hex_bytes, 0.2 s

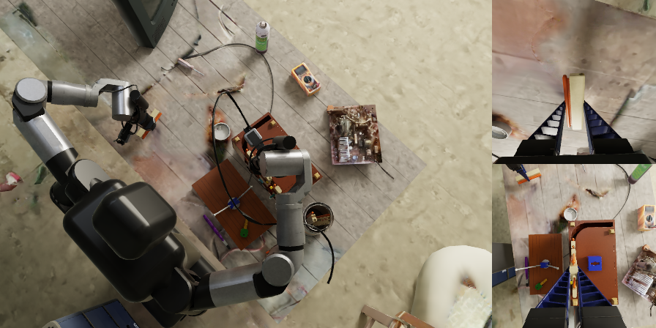R 40 1182 291, -25 91 32, 80 0 61, 14. L -400 1405 480, 1 100 -1, -84 1 54, 35. Camera 1451, -1 97 22, 100 1 0

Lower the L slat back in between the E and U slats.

7B07FF8AC8047FA7FFFFF800800800800800800FFF
